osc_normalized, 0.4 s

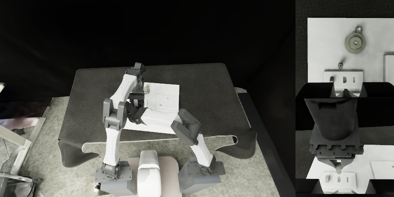R 379 95 98, 90 -14 -42, -15 -99 2, 24. L 449 100 96, 32 -6 -94, -16 -99 1, 10. Camera -164 48 996, 55 -1 -84, -5 -100 -3

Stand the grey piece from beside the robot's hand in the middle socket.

[-0.135, -0.307, 0.117, 0.012, 0.108, 0.061, 0.35, -0.001, -0.003, 0.053, -0.014, -0.017, 0.000, 1.00]
